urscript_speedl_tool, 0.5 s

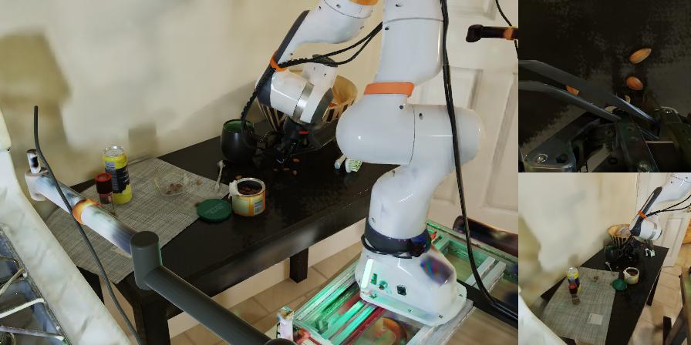R 62 824 1416, -28 94 17, -58 -3 -81, 22. Camera 845, 0 52 86, 100 0 0

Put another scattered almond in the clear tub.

speedl(in_tool([0.000, 0.000, 0.000, 0.00, 0.00, 0.00]), a=5)
rq_move(191)
